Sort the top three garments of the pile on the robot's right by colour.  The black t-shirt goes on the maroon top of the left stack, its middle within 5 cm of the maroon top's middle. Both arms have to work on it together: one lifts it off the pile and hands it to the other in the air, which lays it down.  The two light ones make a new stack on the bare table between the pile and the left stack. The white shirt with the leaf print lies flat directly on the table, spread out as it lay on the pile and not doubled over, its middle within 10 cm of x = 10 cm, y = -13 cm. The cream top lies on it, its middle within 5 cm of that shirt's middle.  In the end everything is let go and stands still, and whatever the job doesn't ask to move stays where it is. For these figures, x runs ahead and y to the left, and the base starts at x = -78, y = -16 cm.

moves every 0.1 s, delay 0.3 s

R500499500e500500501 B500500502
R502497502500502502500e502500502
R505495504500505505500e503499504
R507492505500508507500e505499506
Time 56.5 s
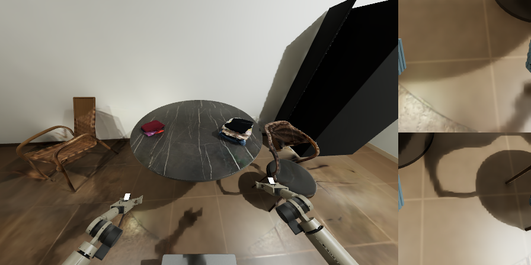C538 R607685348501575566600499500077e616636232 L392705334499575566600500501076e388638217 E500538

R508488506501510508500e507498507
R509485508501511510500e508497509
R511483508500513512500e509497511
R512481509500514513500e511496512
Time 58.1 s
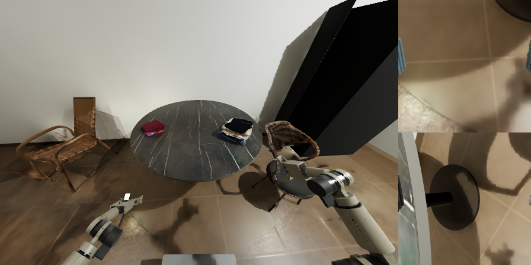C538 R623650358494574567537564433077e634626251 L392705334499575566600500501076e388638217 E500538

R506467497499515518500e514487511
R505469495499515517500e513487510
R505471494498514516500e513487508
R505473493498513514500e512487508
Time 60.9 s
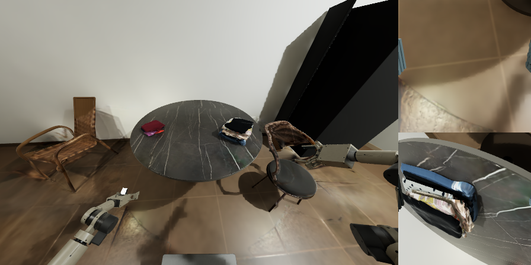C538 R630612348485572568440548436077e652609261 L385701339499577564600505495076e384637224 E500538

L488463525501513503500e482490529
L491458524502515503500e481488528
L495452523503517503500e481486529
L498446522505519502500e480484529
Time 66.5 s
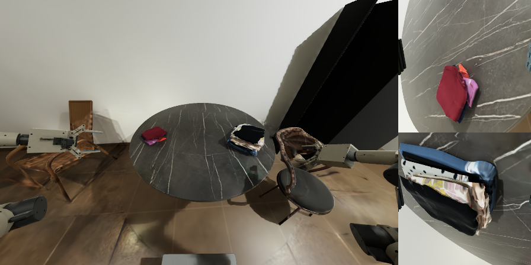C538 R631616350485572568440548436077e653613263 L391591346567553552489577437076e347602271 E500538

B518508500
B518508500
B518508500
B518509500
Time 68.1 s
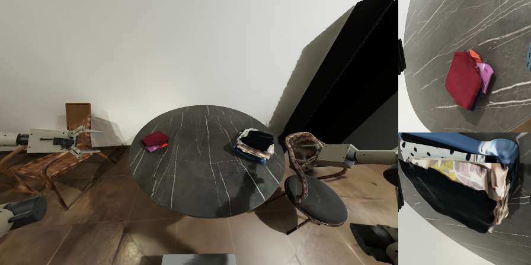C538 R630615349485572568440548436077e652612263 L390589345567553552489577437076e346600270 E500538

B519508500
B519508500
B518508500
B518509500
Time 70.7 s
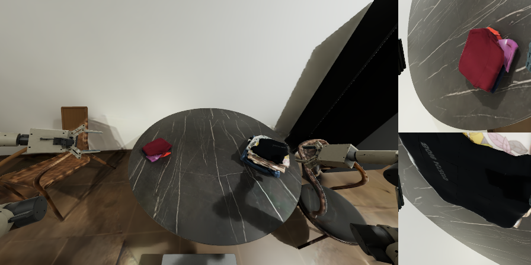C538 R626615349485572568440548436077e647612263 L387589344567553552489577437076e343600269 E500538

R429505506500497496500e454504526
R451501502500498497500e468501517
R480500500e487500507
R496500500
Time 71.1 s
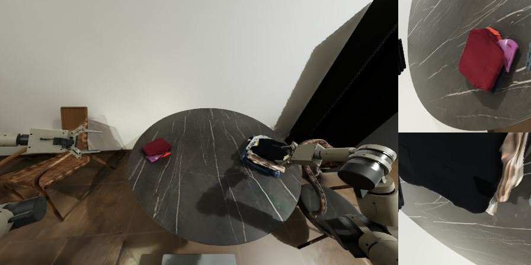C538 R605620352487575564443547433077e634614272 L387589344567553552489577437076e343600269 E500538

hold
hold
hold
R502505504500500500461
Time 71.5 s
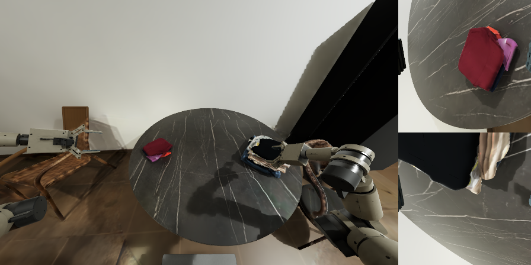C538 R592621352488576564446549432077e626614276 L387589344567553552489577437076e343600269 E500538

R503509508500500500461
R504511508500500500470
R504511507500500500489
R504512507e495508494
R503510507e493508495
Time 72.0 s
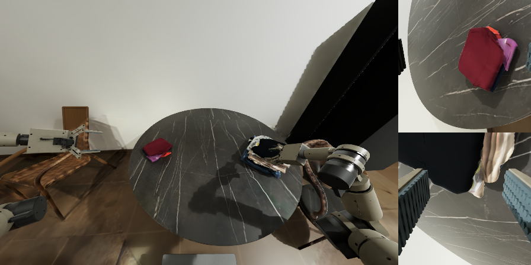C538 R593623354487575564446549432043e627615275 L387589344567553552489577437076e343600269 E500538

R500510506
R499511506
R499508503
R500505500500500500462
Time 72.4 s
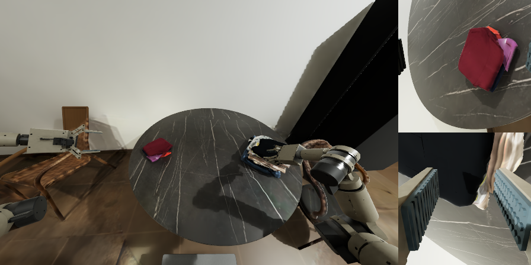C538 R595627358487575564446549432037e626617273 L387589344567553552489577437076e343600269 E500538

R500504500500500500462
R500503500500500500475
R500501499500500500492
R501495500500500500492
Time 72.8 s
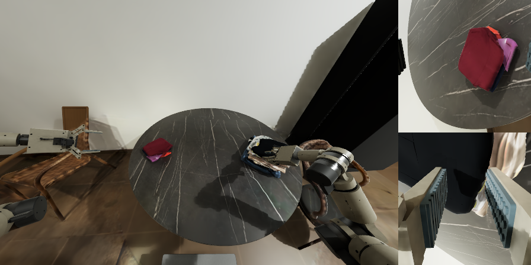C538 R594630359487575565446549432017e626618272 L387589344567553552489577437076e343600269 E500538

R501489501500500500492
R501486502
R501485502
R501486502e492495510
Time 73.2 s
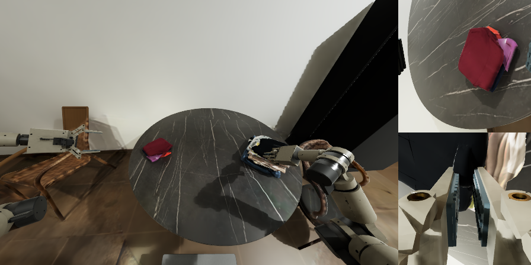C538 R594630359487575564446549432009e626618272 L387589344567553552489577437076e343600269 E500538

R501486502e492495509
R500486502
R501488501
R501494501
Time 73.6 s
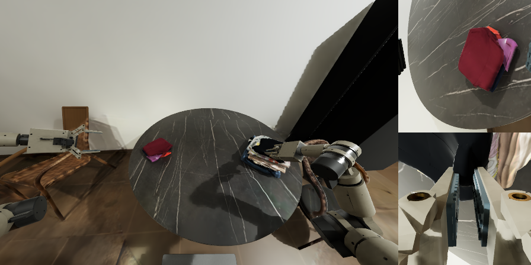C538 R595623359488575564446549432009e624615276 L387589344567553552489577437076e343600269 E500538

hold
hold
hold
R499498502501499500492e501501499
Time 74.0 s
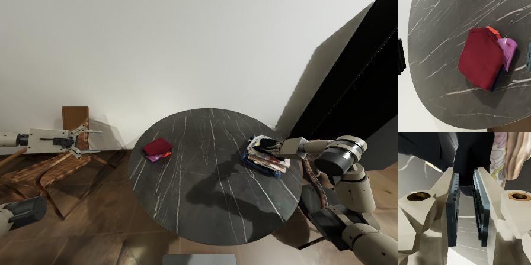C538 R595619360488575565446549432009e623613279 L387589344567553552489577437076e343600269 E500538

R496492507505494499492e503502497
R494484512511489497492e506504494
R493476515516486496492e509506491
R493468517519484494492e511505490
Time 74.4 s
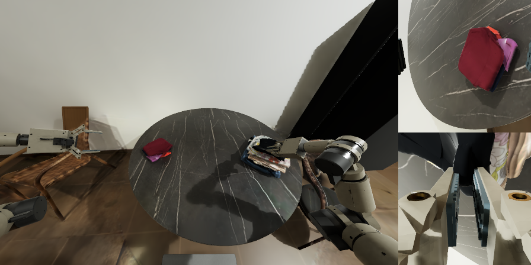C538 R595618361486574566447551432009e624613279 L387589344567553552489577437076e343600269 E500538

R494462516522484492492e512505490
R495457513524485490492e512505488
R497455508524487489492e511505488
R498457504523489489492e510504489
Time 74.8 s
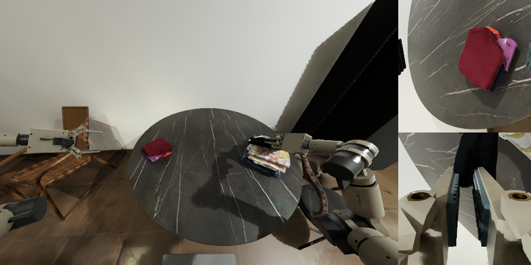C538 R591605368475556579467572438009e628615275 L387589344567553552489577437076e343600269 E500538

R500462502520491491492e509504490
R501471500515494493492e507503492
R501483499509497495492e504501495
R500494499504499498492e502501498
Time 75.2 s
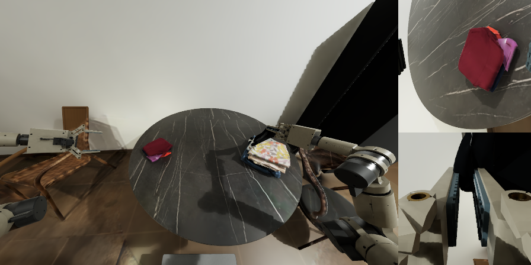C538 R590586371465530589490593464009e632617271 L387589344567553552489577437076e343600269 E500538

hold
hold
hold
hold
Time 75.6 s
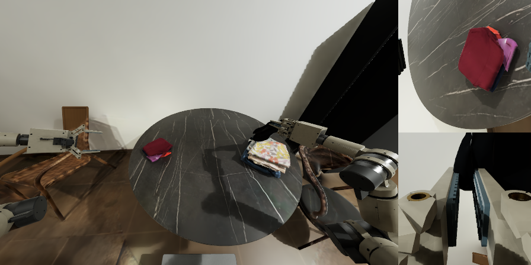C538 R590580371463521590497597476009e634617269 L387589344567553552489577437076e343600269 E500538

R493506502498500500492e496500503
R472518506494500501492e483501509
R445530508491500501492e467503515
R422534505491500501492e454503517
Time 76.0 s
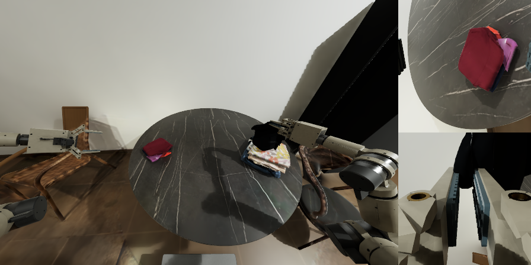C538 R589580371463522590496597475009e632618269 L387589344567553552489577437076e343600269 E500538

R407530497492500500492e445501517
R401520488495500499492e440497515
R403506481500500500492e441495510
R414495476503500500492e447493505
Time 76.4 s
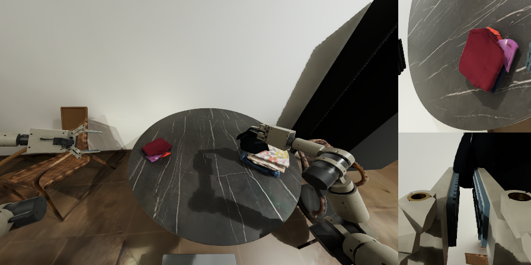C538 R563593373463533587495593463009e618618275 L387589344567553552489577437076e343600269 E500538

R434489476504500500492e457493502
R460490483504499501493e475496500
R485496493e492499499
R498500499
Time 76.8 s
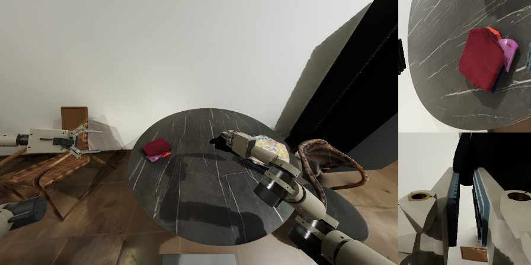C538 R529595366465533587495593462008e596616279 L387589344567553552489577437076e343600269 E500538

hold
hold
hold
hold
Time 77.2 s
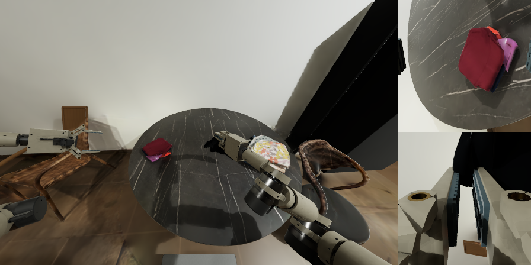C538 R519593362464530588494594466008e590615278 L387589344567553552489577437076e343600269 E500538

L503501502499499499500e502501501
L510505508497499498500e506502505
L520510515495499497500e511502510
L531513521493498496500e516503514
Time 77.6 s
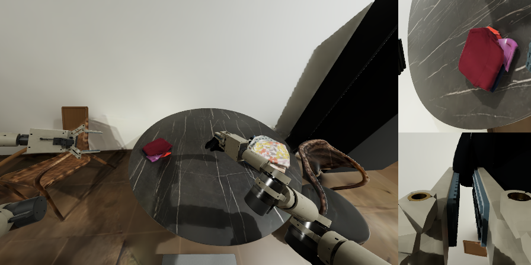C538 R519593362464530588494594466008e590615278 L387589344567553552489577437076e344600270 E500538

L542516526491497496500e522503519
L553518528490498496500e527502522
L564518527491499497500e532501524
L573517525493499499500e536499524
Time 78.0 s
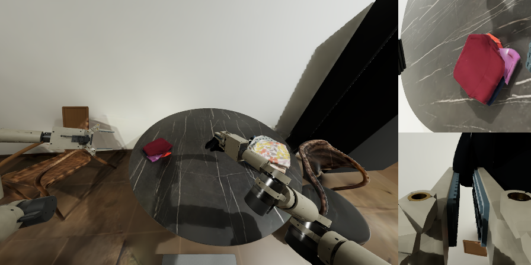C538 R519593362464530588494594466008e590615278 L398594352568554550495571430076e349601274 E500538

L581513521495499501500e540497524
L586508516497500502500e543494524
L590501509501502502500e545491521
L592495502504503502500e546490518
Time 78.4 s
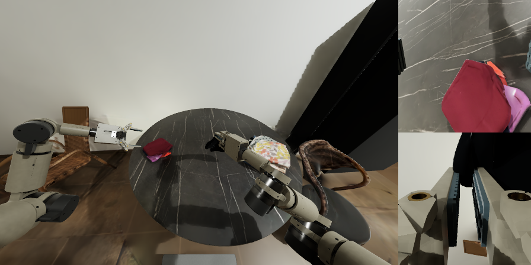C538 R519593362464530588494594466008e590615278 L426601364568558545500562422076e363601284 E500538

L590489495506503502500e545488515
L585484489508504502500e542486512
L579481484509505501500e539486508
L569481481509505500500e534488505
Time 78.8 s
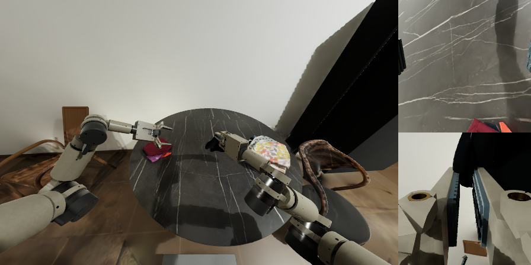C538 R519593362464530588494594466008e590615278 L464601368567559546496564423076e382597293 E500538

L556482480509504500500e527490503
L540486483507503500500e519492502
L523492489503503499500e511495501
L508497496e504498500
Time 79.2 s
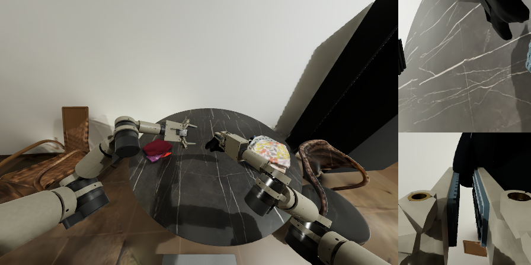C538 R519593362464530588494594466008e590615278 L494594363569554548491572432076e397592297 E500538

hold
hold
hold
hold
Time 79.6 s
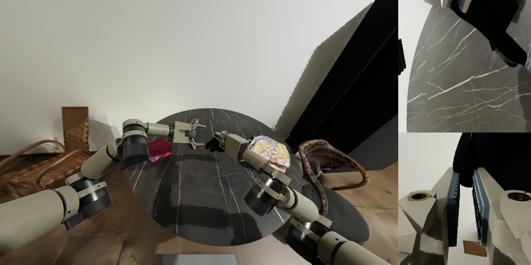C538 R519593362464530588494594466008e590615278 L505591358571550549490576436076e402590297 E500538

L502502499495496497469
L503504499489492493469
L503504498487491491477e517515490
L503504498488491491494e517515490
L504505497487491491500
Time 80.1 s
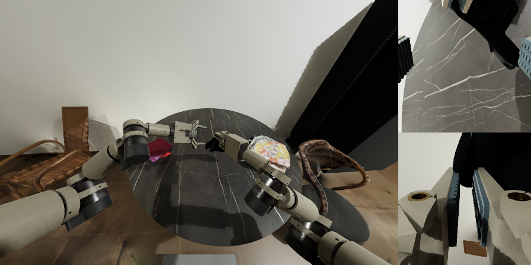C538 R519593362464530588494594466008e590615278 L505591358571551549495573432060e404591296 E500538

L503505498487491491500
L504504498487491491500
L504505498487491491500
L503505498488491492500e500502499
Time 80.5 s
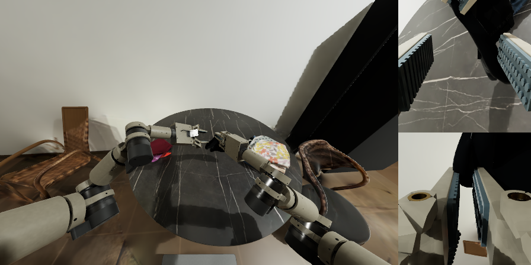C538 R519593362464530588494594466008e590615278 L506593357571551549512560421045e409596293 E500538

L503505497487491492500e497500501
L502504498488491492500
L503504498488491491500
L504505498487491491500e500503499
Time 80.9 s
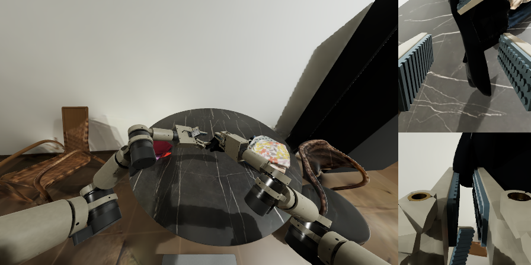C538 R519593362464530588494594466008e590615278 L508595356571551549533538414045e412599291 E500538

L503505498487491491500e497500501
L503505502493495496500
L506505504
L506504504
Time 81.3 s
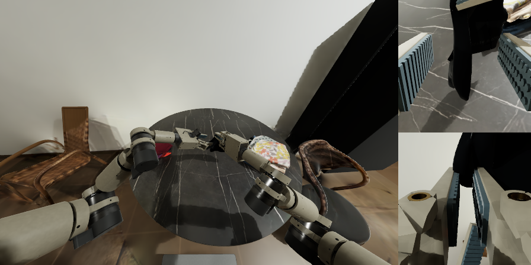C538 R519593362464530588494594466008e590615278 L509597356571550550549516414045e414600290 E500538

L506504503e493495505
L505503503e492494506
L503503504
L504503503
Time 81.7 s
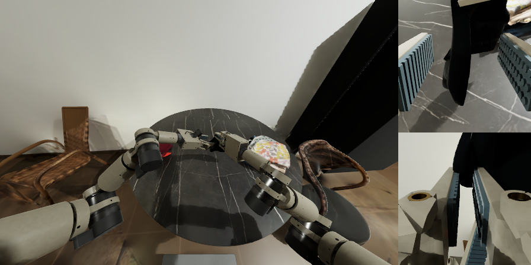C538 R519593362464530588494594466008e590615278 L511599357571551549551511415045e414600290 E500538

L503503502
L503502502
L503502502
L503502502e496497503
